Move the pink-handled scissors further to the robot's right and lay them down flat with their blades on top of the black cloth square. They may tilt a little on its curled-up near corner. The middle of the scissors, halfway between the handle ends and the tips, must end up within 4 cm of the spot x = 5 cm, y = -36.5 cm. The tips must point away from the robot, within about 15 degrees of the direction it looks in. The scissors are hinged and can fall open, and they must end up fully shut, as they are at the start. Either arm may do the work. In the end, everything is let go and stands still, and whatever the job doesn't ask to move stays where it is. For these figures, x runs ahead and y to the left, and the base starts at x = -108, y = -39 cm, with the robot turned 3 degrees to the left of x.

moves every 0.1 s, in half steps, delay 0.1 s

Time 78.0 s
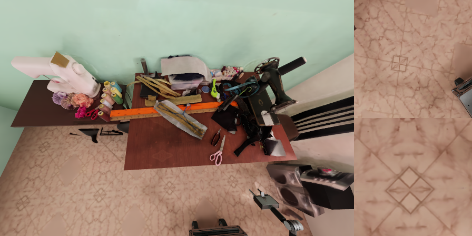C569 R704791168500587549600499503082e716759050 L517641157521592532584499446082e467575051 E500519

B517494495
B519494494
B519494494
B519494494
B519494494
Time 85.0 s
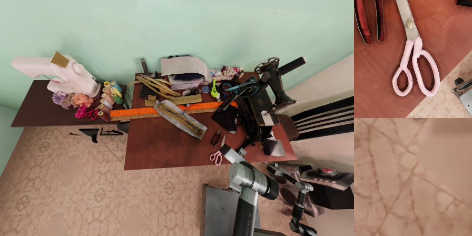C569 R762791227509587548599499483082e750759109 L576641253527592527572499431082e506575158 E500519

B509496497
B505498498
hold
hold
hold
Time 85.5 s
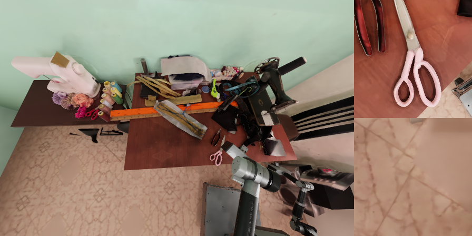C569 R764791229509587548598499482082e752759111 L578641256527592527572499430082e508575161 E502519

hold
E602526
E602526
E560511
E514501
hold
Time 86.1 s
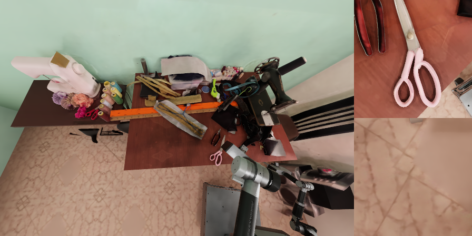C569 R764791229509587548598499482082e752759111 L578641256527592527572499430082e509574162 E520524

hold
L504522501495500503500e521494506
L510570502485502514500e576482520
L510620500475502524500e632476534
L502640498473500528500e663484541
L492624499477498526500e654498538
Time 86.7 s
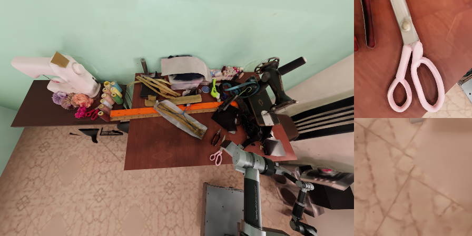C569 R764791229509587548598499482082e752759111 L580657256517597516571499429082e525571165 E520524

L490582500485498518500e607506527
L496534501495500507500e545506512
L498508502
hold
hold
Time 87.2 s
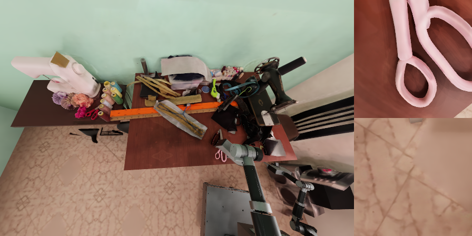C569 R764791229509587548598499482082e752759111 L579671256507600507571500430082e545571170 E520524

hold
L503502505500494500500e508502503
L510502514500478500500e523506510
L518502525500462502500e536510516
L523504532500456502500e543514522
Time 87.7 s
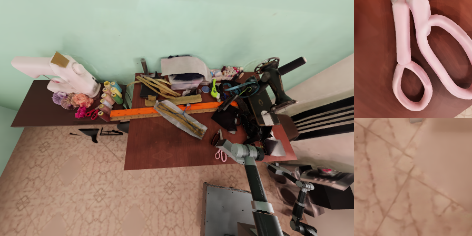C569 R764791229509587548598499482082e752759111 L580671258506600508579500439082e547572171 E520524

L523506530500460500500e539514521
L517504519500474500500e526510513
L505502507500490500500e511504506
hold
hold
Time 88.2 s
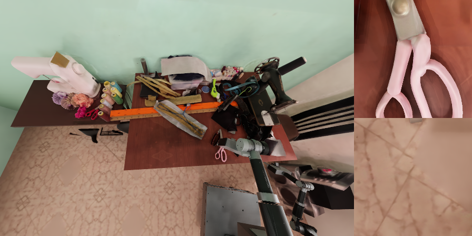C569 R764791229509587548598499482082e752759111 L584672263504600509591500459082e554574174 E520524

hold
hold
L502508502500498500460
L504514503500498500460
L502510502500498500481e542504493
L502510502500500500494e550506491
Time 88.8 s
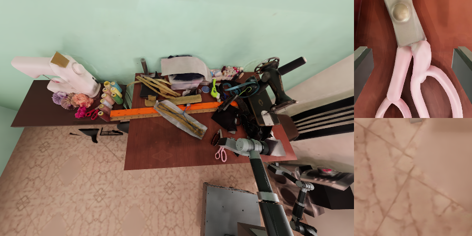C569 R764791229509587548598499482082e752759111 L585673264504599509592500460044e556574174 E520524

L498512502
L498512500
L500510500e540508493
L500510500e552510491
L496508501
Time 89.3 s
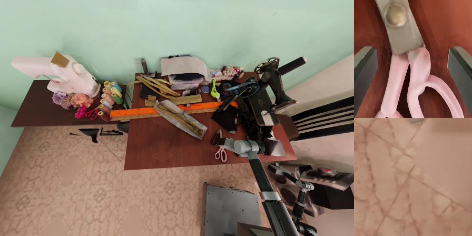C569 R764791229509587548598499482082e752759111 L585676264504599509592500460041e565576173 E520524

L498508500
L500508500e529508497
L500508500e535510496
L498508500
L498508500
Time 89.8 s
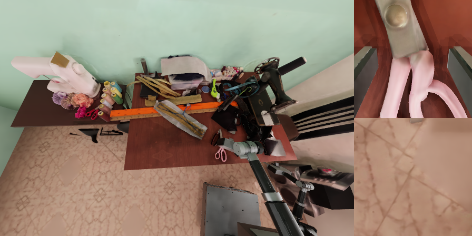C569 R764791229509587548598499482082e752759111 L585678264504599509592500460041e572577172 E520524

L500508500
L500508500e516506501
L500508500e518508501
L498508500
L500506500
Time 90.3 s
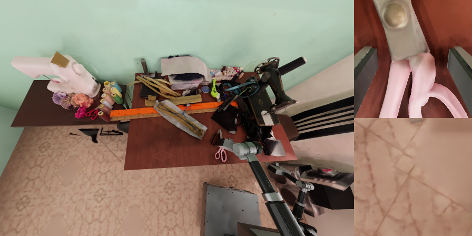C569 R764791229509587548598499482082e752759111 L585679264504599510592500460041e574578172 E520524

hold
hold
hold
hold
L500502500500500500460
L500500500500500500460
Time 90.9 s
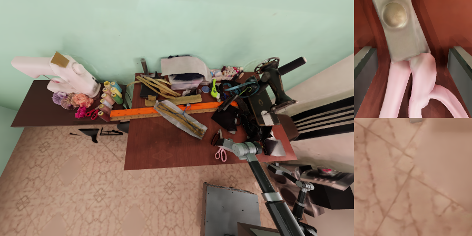C569 R764791229509587548598499482082e752759111 L585680264504599510592500460033e574578172 E520524

L500500500500500500475
L498500500500500500476
L500500500500500500476
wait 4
L510482502e483496505
L525436508498500500490e445488513
L529396517e417484520
L519406520502498498490e428488516
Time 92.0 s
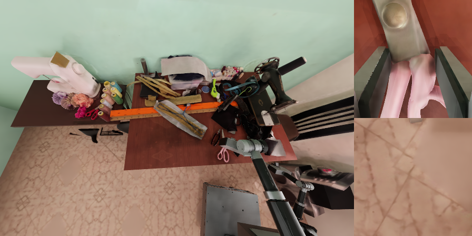C569 R764791229509587548598499482082e752759111 L588672264503600507592500461025e569577173 E520524

L508456510e466494506
L502492500
hold
hold
hold
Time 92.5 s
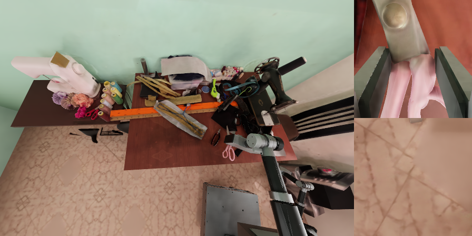C569 R764791229509587548598499482082e752759111 L589663266504599509592500462025e562576176 E520524

hold
L500500510500498500490e506506509
L502504537498492498490e525520531
L504512568498486498490e547540557
L509520589498482500490e562560576
L518524595500484500490e569576583
L527528588502490502490e568584577
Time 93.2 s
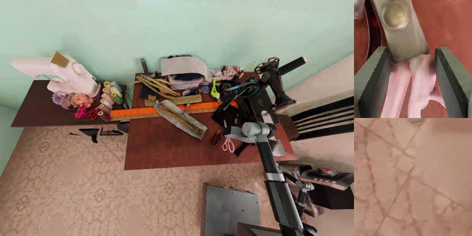C569 R764791229509587548598499482082e752759111 L591665281505600508596497472025e571585187 E520524

L534530571e559584567
L536530551501502504490e548572551
L525522529e529546530
L510510512e512520512
L502502502
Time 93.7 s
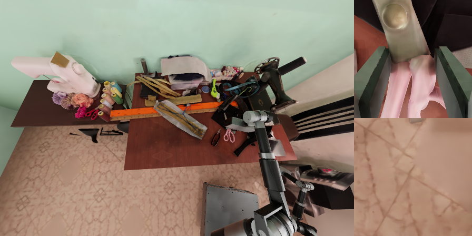C569 R764791229509587548598499482082e752759111 L599671295503600509596499474025e583601200 E520524

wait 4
L502506502
L504512503
L504516503
L504514503e520516502
L504512503e522518502
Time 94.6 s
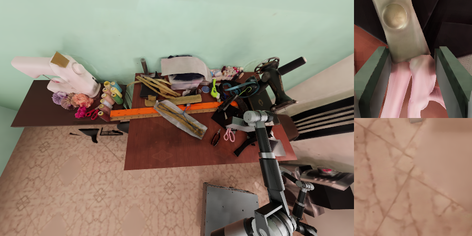C569 R764791229509587548598499482082e752759111 L600672296503599510596499473025e584602200 E520524

L500510502
L500510500500500502490
L502508500
L504508503
L502508502
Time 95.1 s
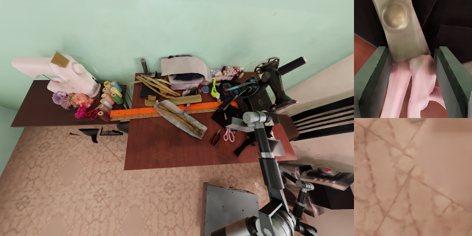C569 R764791229509587548598499482082e752759111 L600674296503600509596500473025e587604200 E520524

L500506500
L500506500e512510500
L500508500e514510500
L498508500
L500508500
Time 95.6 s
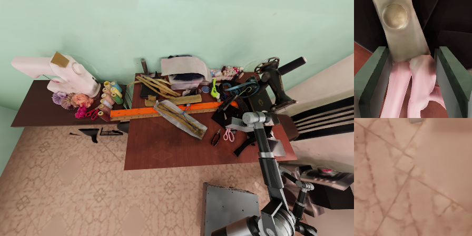C569 R764791229509587548598499482082e752759111 L601676296503599510596500473025e589606201 E520524

L500508500
L500508500
L500508500
L500506500500500500514
L500502500500500500512
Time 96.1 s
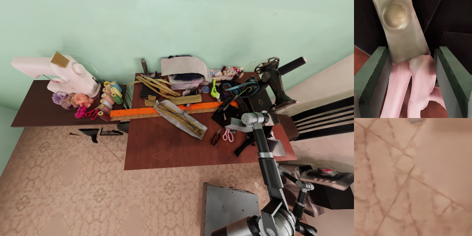C569 R764791229509587548598499482082e752759111 L601677296502599510596500473027e589606200 E520524

L500500500500500500506
hold
hold
hold
hold
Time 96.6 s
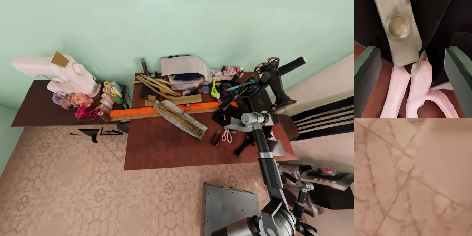C569 R764791229509587548598499482082e752759111 L600677297502599510596500474037e589604199 E520524

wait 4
L498482500504498499500e495486491
L494432497513498496500e481446460
L496378487524498492500e464408427
L500348476532500489500e453390398
L506360465530502491500e453404396
L510406469519502495500e466440427
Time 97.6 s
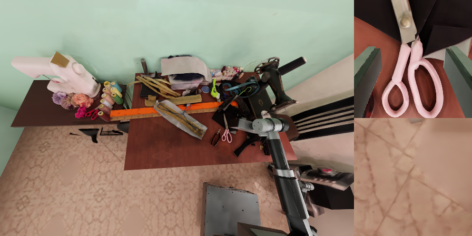C569 R764791229509587548598499482082e752759111 L600654293507596528597500474036e583590186 E520524

L505460485507502497500e485478469
L501492496
hold
hold
hold
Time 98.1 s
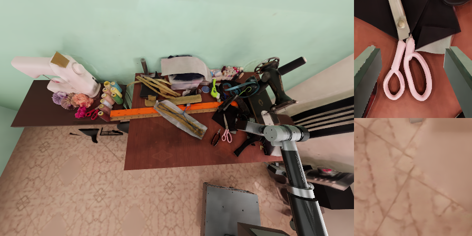C569 R764791229509587548598499482082e752759111 L601645290509594533596500473036e579583178 E520524

hold
hold
hold
hold
hold
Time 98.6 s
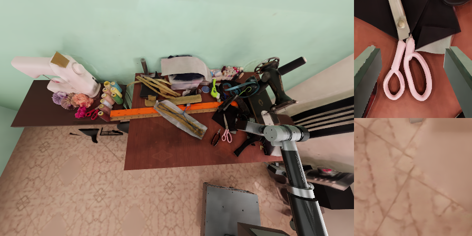C569 R764791229509587548598499482082e752759111 L601645290509594533596500473036e579583178 E520524

hold
hold
hold
hold
hold
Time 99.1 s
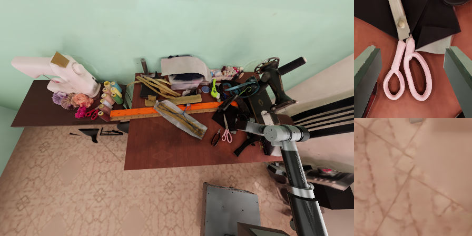C569 R764791229509587548598499482082e752759111 L601645290509594533596500473036e579583178 E520524

done
